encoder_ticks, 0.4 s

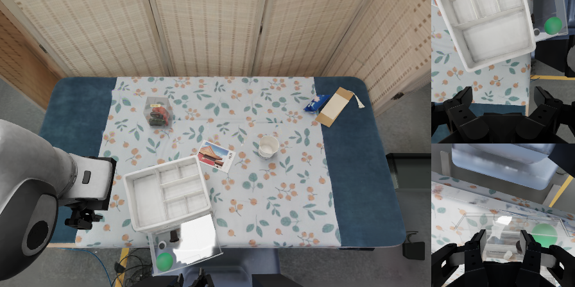R joints 84 -25 -11 -169 -48 142 -127, 139 55 162, 40 0 -92, -24 97 -10, 48. L joints 0 -41 -1 -154 1 113 46, 327 253 319, 0 3 -100, -100 2 0, 85. Camera 230 -19 864, 38 0 -92, -1 -100 -1
3007,1767,1920,122,1505,3662,599,48,2049,1578,2039,295,2060,3329,2568,85

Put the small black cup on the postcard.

3038,1855,1825,255,1636,3627,404,47,2049,1578,2039,295,2060,3329,2568,85
